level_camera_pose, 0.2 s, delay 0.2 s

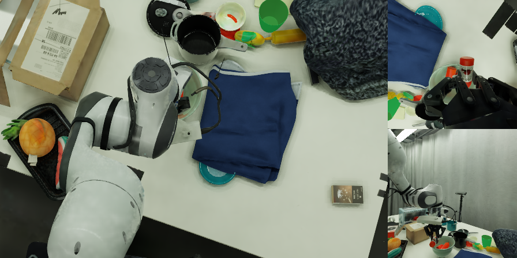R -77 1194 297, -1 100 3, -98 0 -19, 30. Camera 1322, 0 98 22, 100 0 0
R481798324499600503402500481030

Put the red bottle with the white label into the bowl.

R478803338500600501401500483000
